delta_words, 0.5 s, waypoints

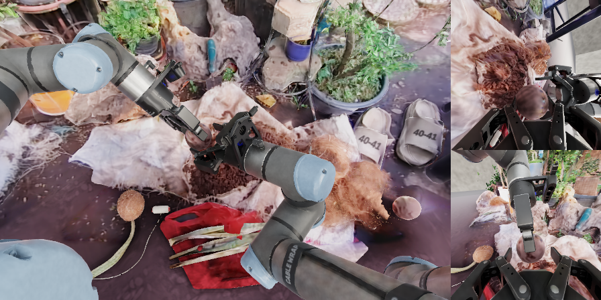R -49 542 309, -70 47 53, 61 0 79, 88. L -62 548 318, 67 66 -34, 49 -74 -46, 68. Camera 761, 1 89 45, 100 -2 0

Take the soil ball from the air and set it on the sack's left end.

R right 67 up 55 near 52 tipaway 0 L right 0 tipaway 0 close 40
